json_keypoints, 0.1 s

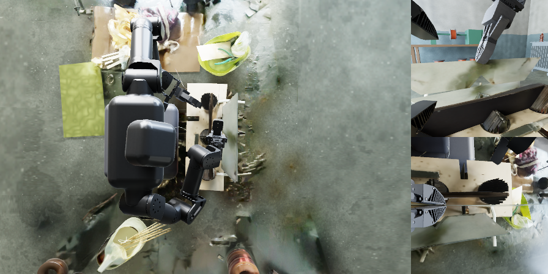R 311 55 189, 4 38 -92, 100 -6 1, 2. L 237 177 186, 84 -50 -23, -20 12 -97, 94. Camera 213 11 1996, 2 1 -100, 100 1 2
{"right": {"points": [306.6, 8.6, 300.0, 300.1, 55.2, 189.1, 321.6, 53.9, 189.3]}, "left": {"points": [136.3, 236.8, 213.9, 225.4, 184.1, 130.4, 247.8, 170.0, 241.7]}}

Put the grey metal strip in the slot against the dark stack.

{"right": {"points": [292.7, 0.5, 295.5, 285.7, 46.9, 184.7, 305.6, 46.2, 184.9]}, "left": {"points": [121.6, 255.4, 221.7, 205.9, 205.2, 132.1, 234.3, 187.7, 241.5]}}
